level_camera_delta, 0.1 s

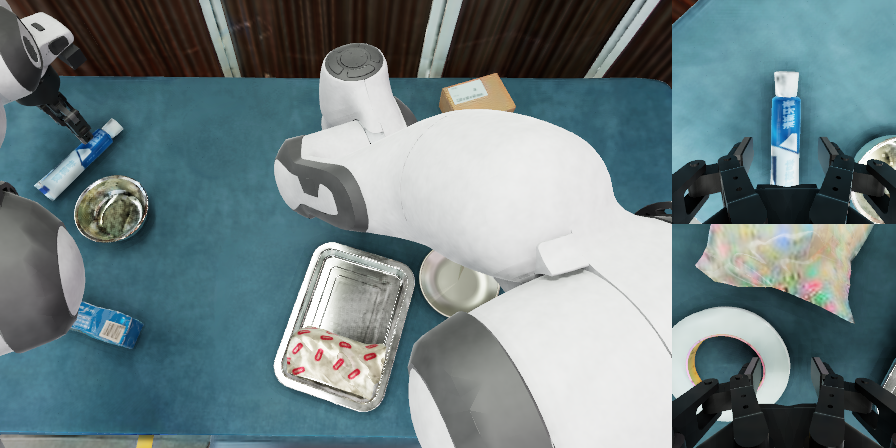R 18 795 386, 1 100 -2, 3 -2 -100, 46. L -476 741 485, -1 100 0, 79 0 -61, 58. Camera 831, -1 93 37, 100 1 0

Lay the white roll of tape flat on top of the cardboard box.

R494509512502500502500 L500500500500500500499
